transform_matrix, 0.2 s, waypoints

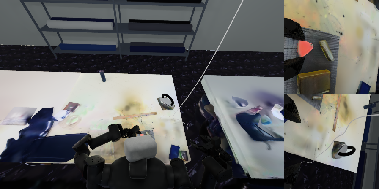R 275 -447 258, 76 30 -57, 39 -92 3, 92. L 362 -17 19, 17 -64 -74, -97 -26 0, 40. Camera -61 -7 1185, 64 -1 -77, 1 -100 2
right matrix: 0.517 0.390 0.762 0.275 0.249 -0.920 0.301 -0.447 0.819 0.034 -0.573 0.258; gripper: 0.092
left matrix: 0.189 -0.966 0.175 0.362 -0.720 -0.257 -0.645 -0.017 0.668 -0.004 -0.744 0.019; gripper: 0.040

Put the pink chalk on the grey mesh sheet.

left matrix: 0.188 -0.967 0.173 0.361 -0.721 -0.256 -0.644 -0.017 0.667 -0.004 -0.745 0.016; gripper: 0.055
